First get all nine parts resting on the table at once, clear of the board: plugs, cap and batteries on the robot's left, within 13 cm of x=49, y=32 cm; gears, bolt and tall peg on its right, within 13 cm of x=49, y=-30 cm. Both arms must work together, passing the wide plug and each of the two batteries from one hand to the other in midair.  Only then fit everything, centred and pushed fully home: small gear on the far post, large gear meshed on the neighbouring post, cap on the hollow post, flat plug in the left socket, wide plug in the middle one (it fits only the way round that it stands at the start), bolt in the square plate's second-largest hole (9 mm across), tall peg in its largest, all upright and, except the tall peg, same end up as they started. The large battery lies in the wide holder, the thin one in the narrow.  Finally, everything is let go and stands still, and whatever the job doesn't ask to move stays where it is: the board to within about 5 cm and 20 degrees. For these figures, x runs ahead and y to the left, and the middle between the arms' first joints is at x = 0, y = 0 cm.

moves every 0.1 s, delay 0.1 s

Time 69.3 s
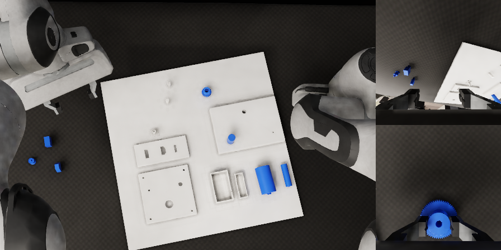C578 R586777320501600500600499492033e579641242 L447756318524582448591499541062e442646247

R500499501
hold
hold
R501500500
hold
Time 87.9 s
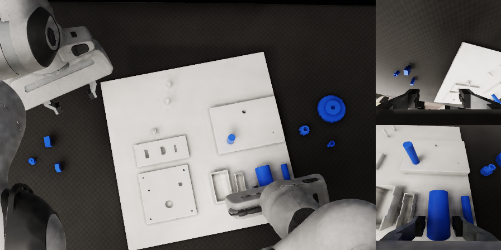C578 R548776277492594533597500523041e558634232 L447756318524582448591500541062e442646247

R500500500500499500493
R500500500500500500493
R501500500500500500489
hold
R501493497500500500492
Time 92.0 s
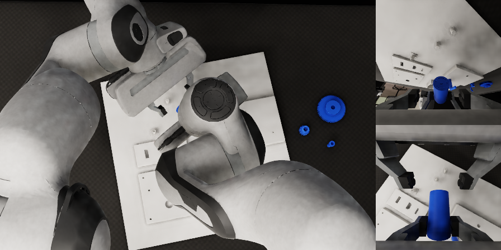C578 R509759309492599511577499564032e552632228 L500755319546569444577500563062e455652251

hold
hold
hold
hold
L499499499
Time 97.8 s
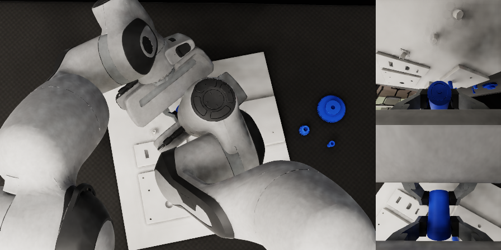C578 R508759309492599511577500564032e552632228 L504761314547568444577499564032e456653251

R500500500500500500531 L500501501500500500493
R500500500500500500531
R500500500500500500524
hold
R501491499 L496493505
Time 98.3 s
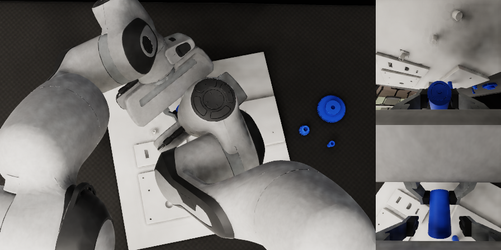C578 R508759309492599511577500564063e552632228 L504761315548568444577499564032e456653252

R502483499 L491486510
R513476490501503501500 L473483514501503501490
R524470482502506501500 L456483515501506502490
R545480467504511502500 L432493510503512503490
R562492453506516503500 L416503505505517504490
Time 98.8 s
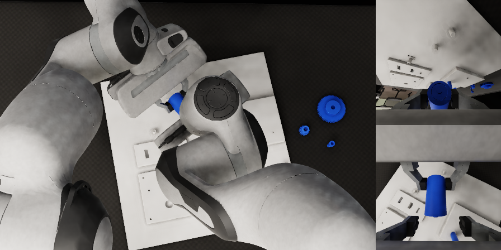C578 R512755308491599512579500561063e555630225 L495758320544570444580498560032e453653252

R573505444508519504500 L407513499506519504490
R578513438509521504500 L406518496506520504490
R577515437509522504500 L407520494506521504490
R575514439509522504500 L409520493506521504490
R567514445508521504473 L415521494506520504490
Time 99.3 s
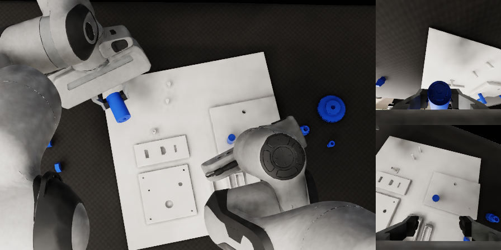C578 R537761293491597522590498543063e561625219 L463763320529577442591497541032e447654252

R560513451508519504473 L420521496506519504490
R547515464507516504488 L436523499505516504490
R534518475506512503509 L450523502504513504490
R515521489504507503500 L469522505502509503490
R501523499502504504500 L483520508501506502490
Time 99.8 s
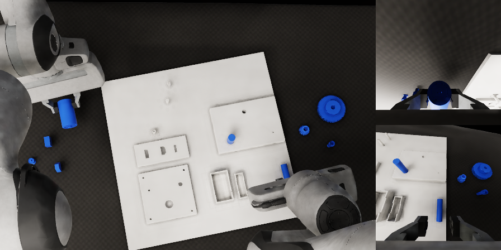C578 R559767279495595532597497523034e570625223 L437772320515581444597498523032e441657254

R493518502501502504500 L491513508500504502490
R492512504501501504500 L493508506500503502490
R493506505502501503500 L494503504
R493503504502500503500 L494499502
R494502503502500503500 L494498500
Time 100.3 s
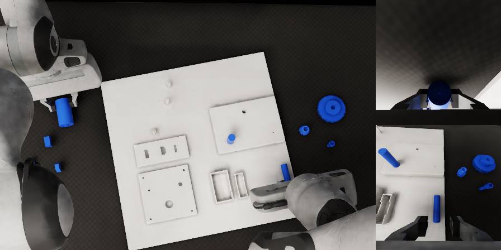C578 R560772279495595532598498521034e570629229 L435777322513582444598498520032e441662256

R494502502502500503500 L494498499
R496503502 L494498499
R498504501 L496499499
R499503501 L497499500
R498502502
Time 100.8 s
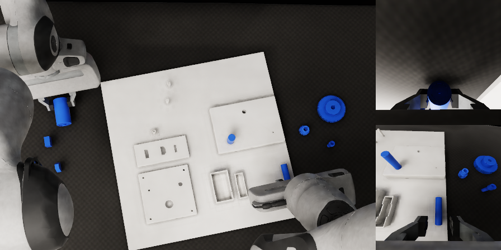C578 R559772280494594534598499520034e571630230 L434777322511582444598500519032e441662256

R498501502 L499500500
R498501502 L499501499
R499501502
R500502501 L499502500
L499502500
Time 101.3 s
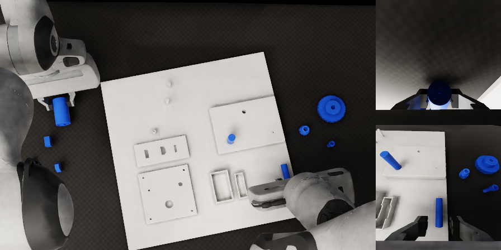C578 R559772280493594534598500521034e571631231 L433777322510582444598500518032e441662256

L499502501
L499502501
L499502501
L499502500
L499502500
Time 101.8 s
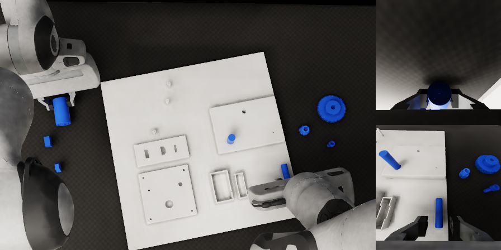C578 R559773280493594534598500521034e571631231 L433778322510582444598500518032e440663256

L499502500
L499502500
L499502500
L499502500
L499502500
L499502500
L499502500
L499502500
L499502500
L500502500
L500502500
L500502500
R500504499 L500500500500500500522
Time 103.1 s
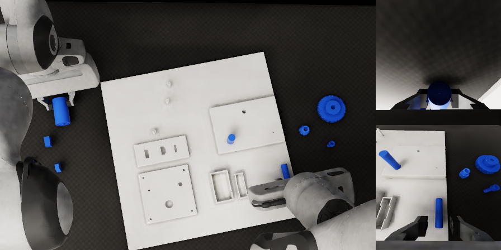C578 R559773280493594534598500521034e571631232 L433778323511582443598500518032e440663256

R501508498 L501498500500500500522
R501510497 L501497500500500500518
R501511497 L502495501
R501509498 L503486498
R501506500 L503479495
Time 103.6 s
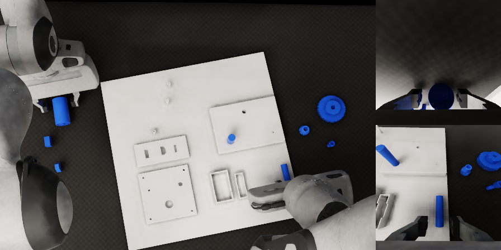C578 R559775279493594534598500520034e571633234 L433779322511581443598500519054e440664257

R501503502 L504461494501499500500
R502501502 L505444493501498500500
R502501502 L513429488501489500500
R502501502 L521421482501480500500
R502501501 L532436478500477500500
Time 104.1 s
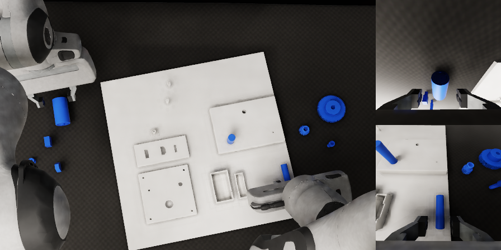C578 R559777279493594534598500520034e571634236 L433766323514582444597500524054e440658254

R502501501 L539453476500479499500
R502501501 L538474478500486499489
R502501502 L535488482500490499489
R502501502 L526495487500493500500
R502502502 L518495490500494500500
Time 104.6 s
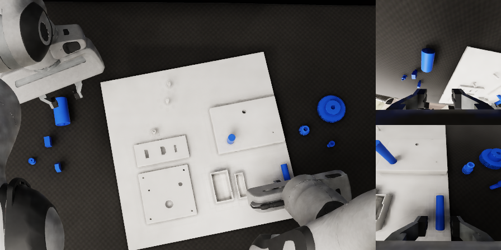C578 R559777280493594534598500520034e571635236 L442757319522581446593500537040e441648248

R502502501 L513493492501495500500
R502502501 L510491495501495500500
R502501501 L510491495502495500500
R502501501 L510491496501495500500
R502500501 L510491496501495500500
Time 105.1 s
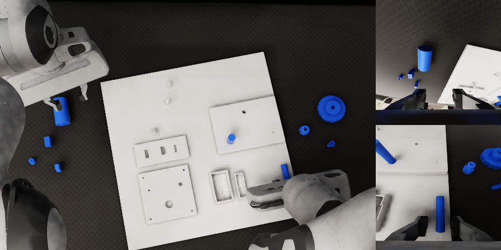C578 R559777280492594534598501520034e571635236 L444758319522581446592500538042e442648248

R502500500 L509492495501497500500
R502500500 L508492495501497500500
R502500500 L507492495
L507493495
L507493495
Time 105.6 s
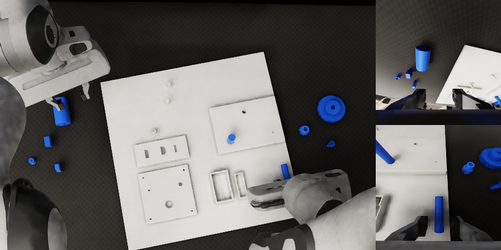C578 R559777280493594534598500520034e572635236 L445758319523581447592500540042e442648248

L505494496
L503495497
L501497498
hold
hold
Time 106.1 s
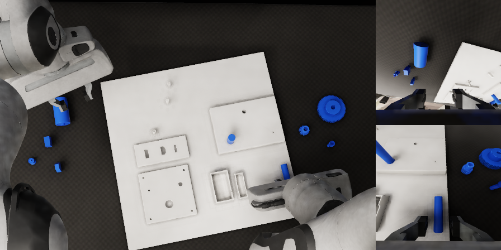C578 R559777280493594534598500520034e572635236 L447756318524582448591500541042e443646247

hold
hold
hold
hold
hold
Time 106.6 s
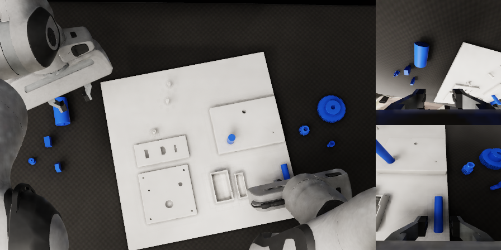C578 R559777280493594534598500521034e572635236 L447756318524582448591500542042e443646247

hold
hold
hold
R500500500500501500482
R500500500500501500482
R500500500500501500487
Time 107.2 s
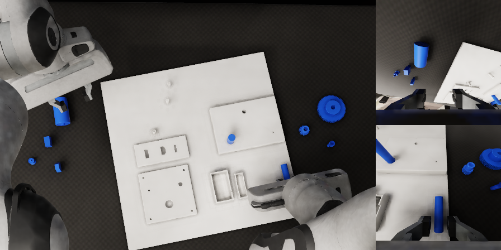C578 R559777280493594534598500521019e571635236 L447756318524582448591500542042e443646247

hold
R501492496500501500494
R501485493500501500494
R499467494499500500495 L508499501499499499500
R497449495 L516498501498498499500
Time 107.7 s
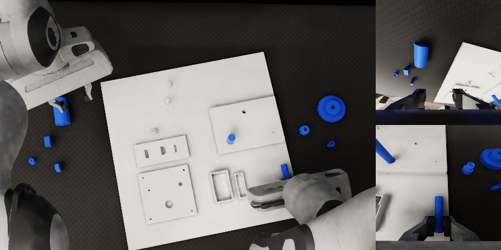C578 R559777280493594534598500521013e571634235 L447756318524582448591500542042e443646247

R478438507496493499490 L531496502497496498500
R459433517494488498490 L544495503495494498500
R440441527492482496490 L561493504493492497500
R429453535492478496490 L571491505491491496500
R425467540491476496490 L578491507490490495500
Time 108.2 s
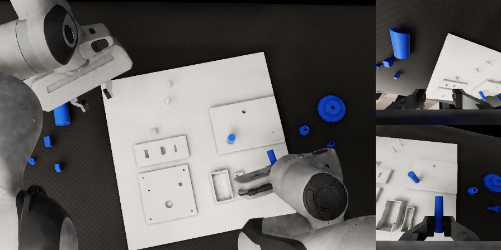C578 R544759288491596526593499536013e567624219 L464754319532578447586498550042e447646247

R427478544490476496490 L581493508490489495500
R436490545490478495490 L575499507490490495500
R443498546491480495490 L568504505491491496500
R453510540493485496490 L553510501492493496500
R460518534494489497490 L542514499493495497500
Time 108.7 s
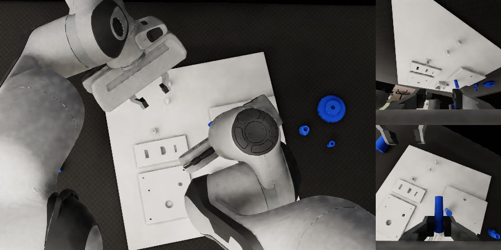C578 R520751301490598516582499558013e560624218 L491751319543572445580499560042e453648248

R471521524496493497490 L528516499496496498500
R480519517497496498490 L519516499497497498500
R489511510498497498490 L511513501
R495504506 L506509501
R499498504 L504507502
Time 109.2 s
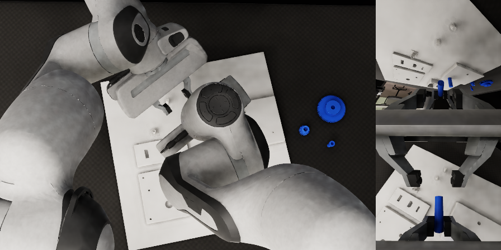C578 R509759308490599512577500564013e554632227 L500754317546569444577500563042e456650250

R500496503 L503505502
R501495502 L503505502
R501496502 L503506501
R501497501 L504506501
R501497501 L504506501
R500498502 L503505501
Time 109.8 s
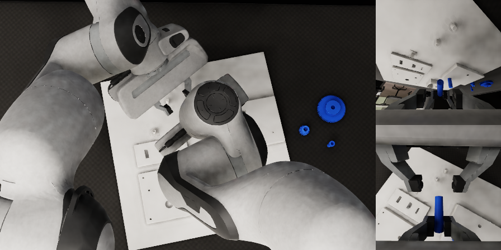C578 R509759309490599512576500564013e554632228 L501755317546569444577500564042e456651250

R500499502 L502505501
L502504501
L502504501
L502503501
R500502501 L501502501
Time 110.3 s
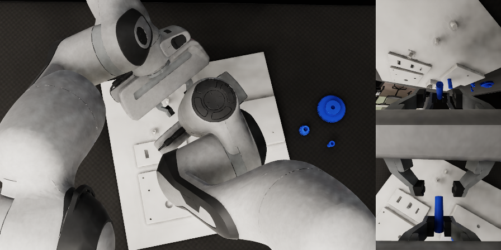C578 R509758309491599511576499565013e553632228 L502757317547568444577500564042e456652251

hold
hold
L500499502
L500499502
L500499502
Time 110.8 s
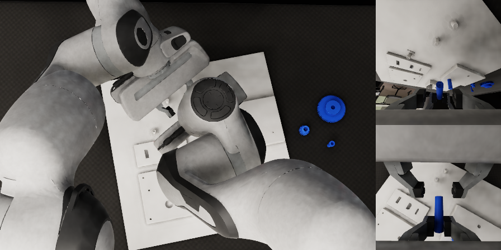C578 R508759310492599511577499564013e553633228 L502757317547568444577500564042e456652251

hold
hold
hold
hold
hold
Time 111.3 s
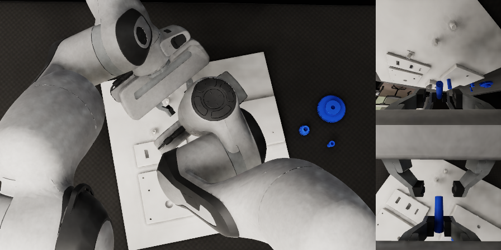C578 R509759310491599511577500564013e554633229 L502757317547568444577500564042e456652251

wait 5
L502503496
L505506493
L506509491
L507510490
L505509492501499500492
L503506494501499500492
